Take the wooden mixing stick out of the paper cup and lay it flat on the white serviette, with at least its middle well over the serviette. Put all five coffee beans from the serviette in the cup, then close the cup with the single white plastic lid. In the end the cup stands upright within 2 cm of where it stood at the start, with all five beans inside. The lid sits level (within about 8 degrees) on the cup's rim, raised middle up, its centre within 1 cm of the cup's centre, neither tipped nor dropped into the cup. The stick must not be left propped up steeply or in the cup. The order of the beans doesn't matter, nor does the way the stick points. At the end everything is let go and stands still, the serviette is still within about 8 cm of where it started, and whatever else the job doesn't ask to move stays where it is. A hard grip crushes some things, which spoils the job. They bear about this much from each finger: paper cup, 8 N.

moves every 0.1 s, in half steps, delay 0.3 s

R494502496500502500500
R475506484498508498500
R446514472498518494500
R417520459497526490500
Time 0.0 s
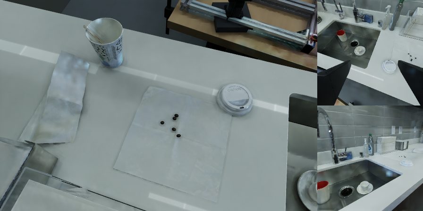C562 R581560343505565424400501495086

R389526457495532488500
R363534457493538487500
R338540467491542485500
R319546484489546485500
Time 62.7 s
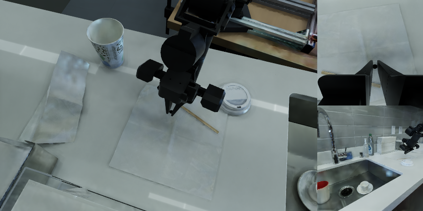C562 R511622308478588457411500545007

hold
R471484518498508502500
R402442567490526505500
R333394633483546511500
R311370684481560517500
R343378688483556517500
R407418635489538511500
R463466559496514506500
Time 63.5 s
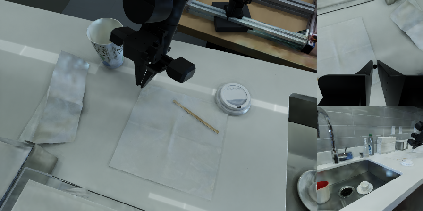C562 R488608326465583457423500563007

R495494510
hold
hold
hold
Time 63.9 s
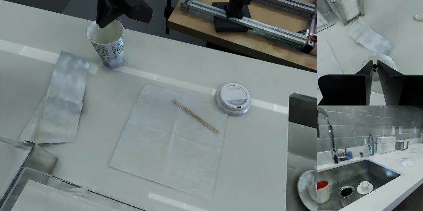C562 R471594348449577461439500579007

hold
R498512502502500496500
R494524504502500494500
R494520504
R494520502504500496500
R494524502504500496500
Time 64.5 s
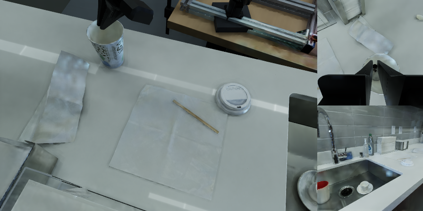C562 R471595348450578461439500579007

R496520502
R496522502502500494500
R492526503504500494500
R494520502
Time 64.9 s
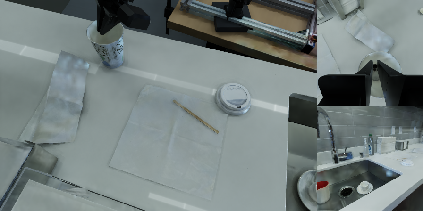C562 R470600348453580463439500579007

R496520502504500496500
R494524504504500494500
R494518504
R494520504502500496500
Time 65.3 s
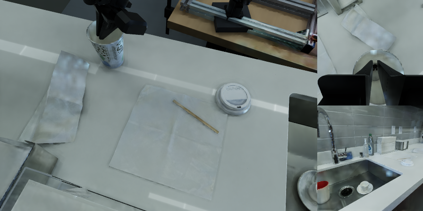C562 R469604349455582465439500579007

R494524502504500494500
R494520502
R498510502502500498514
R500500500500500500511
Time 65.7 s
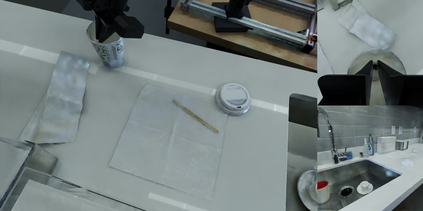C562 R468608350457584467439500579007

R500500500500500500505
hold
hold
hold
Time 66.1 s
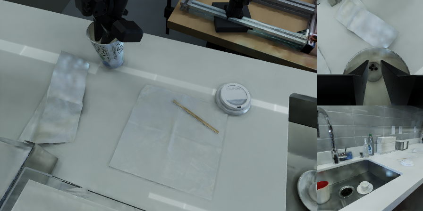C562 R467610350459585468439500579019

hold
hold
R502488500498500502500
R504476500496500506500
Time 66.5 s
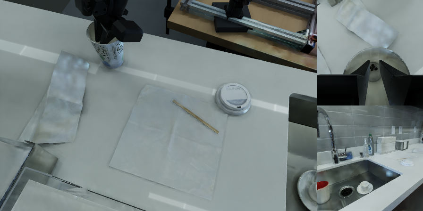C562 R467610350459585468439500579017

R504478500496500506500
R504476500498500506513
R506476498498500504513
R504476500496500504505
R504472500496500506504
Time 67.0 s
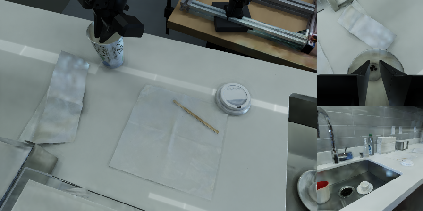C562 R468606350456583466439500579021

R506474500496502506506
R504478500
R506478498498500504540
R506472500496500506540
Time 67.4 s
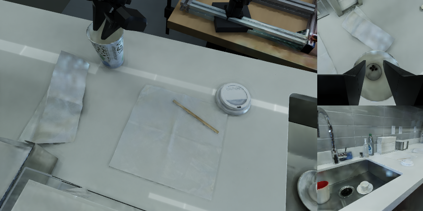C562 R469601350454581464438500579034

R504476502496500504536
R502486500498500502514
hold
hold
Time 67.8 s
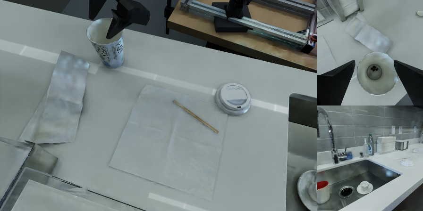C562 R470596350451579462439500579077

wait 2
R507502492500498500500
R528506474500492500500
R560514455502484500500
R589520437502476498500
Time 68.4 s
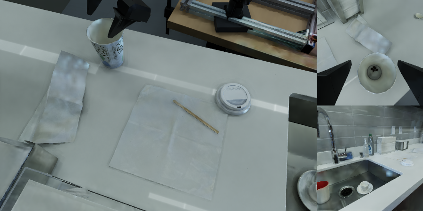C562 R470595349451578462438500579085

R616526427502470498500
R638532427502466498500
R658538432502462498500
R669542445502460498500
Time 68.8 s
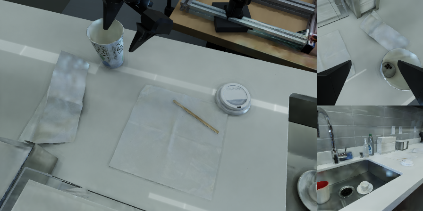C562 R484598340457579457429500571085

R672546461502460498500
R666550479502462498500
R655548494502464498500
R636544507502468500500
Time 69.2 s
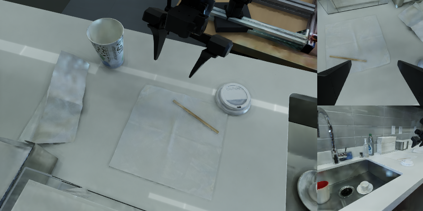C562 R516605327470580448413500549085

R613538513502474500500
R583530515502480500500
R547518512502488500500
R516506505
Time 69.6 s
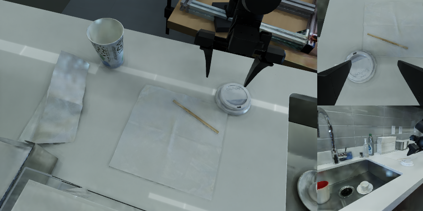C562 R546614326484581444404500527085

R502500502
hold
hold
hold
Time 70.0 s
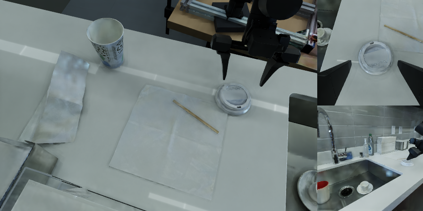C562 R555617327489582444402500520085

hold
R495508492
R491516485
R493516485
R493516485498502500500
R491518483
R493518485
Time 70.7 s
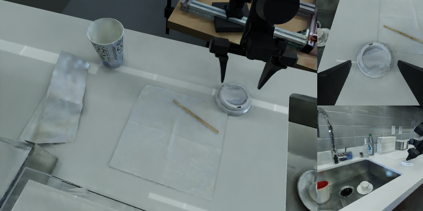C562 R554619326488582444402500520085

R495516488
R497516490
R499516490
R498514494
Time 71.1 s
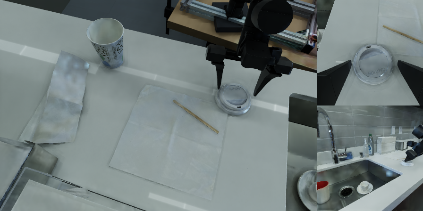C562 R552623323488581443402500521085

R498514494
R500508496500500500495
R502504498500500500495
R500502500502500500495
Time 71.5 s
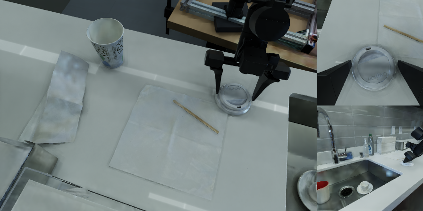C562 R552625321488581443402500521085

R500502500500500500495
R500498500500500500495
R500502500500500500495
R500500500500500500495
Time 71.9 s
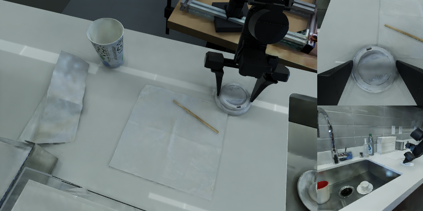C562 R552626321488581443402500521077

R500500500500500500495
R500490500500500500507
R500482502
R500474500
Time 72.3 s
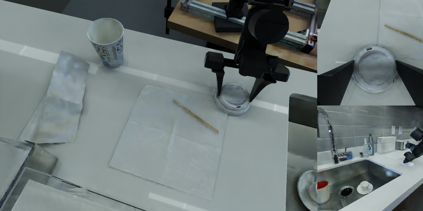C562 R552626321488581443402500521073

R500470500
R500468500
R500474500
R500486500
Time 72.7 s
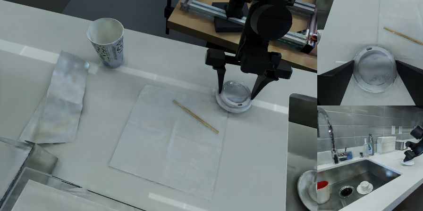C562 R552623321488582443402500521073

R500494500
hold
hold
hold
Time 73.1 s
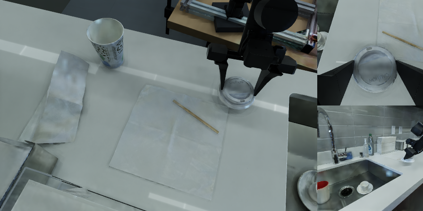C562 R552619321488582443402500521073

R488496499500504500500
R456482497498510500500
R412466495496520500500
R373452502496530502500
R342442516496536502500
R323436534496542502500
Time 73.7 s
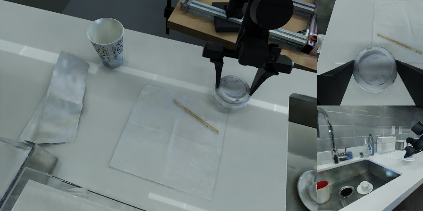C562 R546616321485581443403500526073

R311434555496544502500
R315436578496544504500
R328442593496544504500
R352448599498540504500
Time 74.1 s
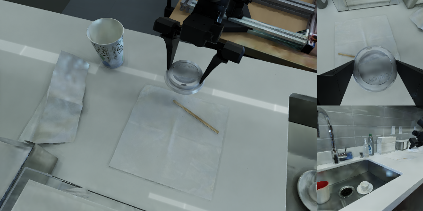C562 R513604325469579447413500550073

R382456593498532502500
R412468579498526502500
R450482550498516502500
R482494519
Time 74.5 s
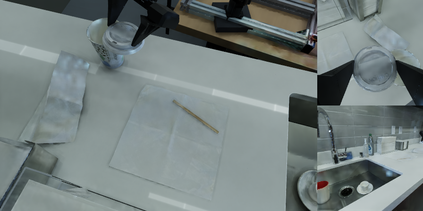C562 R480593344453577456431500573073

R498500504
hold
hold
hold
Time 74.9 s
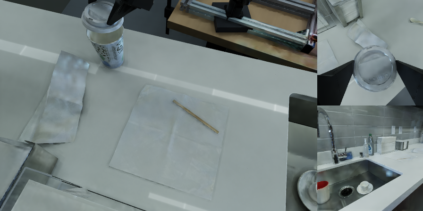C562 R471590353448576460439500579073

R498514498504500496500
R498526498507500492500
R498522500505500492500
R500520500505500492500
R500526498505500492500
R498522500504500494500
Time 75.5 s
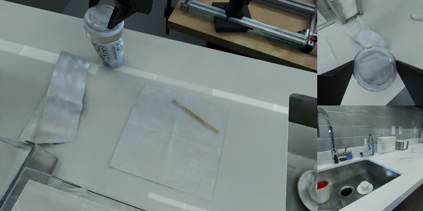C562 R471593352451578462439500579073

R498518500
R500514500
R500514498
R500512498
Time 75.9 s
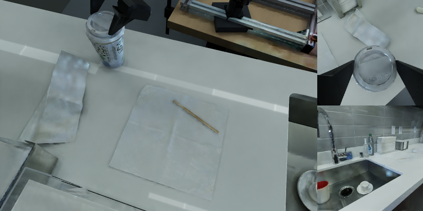C562 R471597352454581465439500579073

R500508500
R502504500
R500502500500500500514
R500502500500500500513
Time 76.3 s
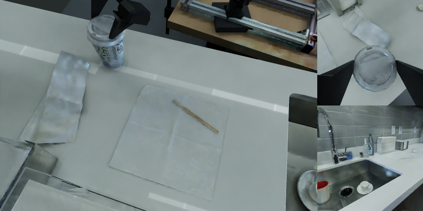C562 R471599352454582465439500579073

R500498500500500500508
hold
hold
hold
